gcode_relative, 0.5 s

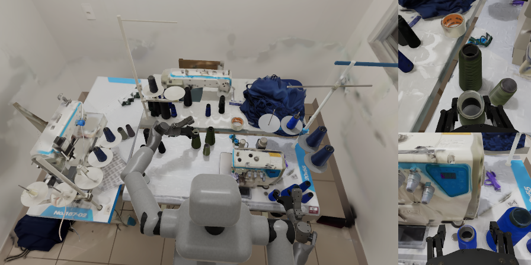R 252 -379 183, 87 8 -49, 10 -100 0, 70. L 609 118 164, 33 -74 -58, -91 -40 0, 40. Camera -134 49 1380, 52 3 -85, 7 -100 0

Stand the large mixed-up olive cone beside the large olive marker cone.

T1 G91 G1 X0.0 Y0.0 Z0.0 A0.0 B0.0 C0.0 S70.7
T2 G91 G1 X0.6 Y-0.7 Z-7.1 A0.0 B0.3 C0.0 S71.4
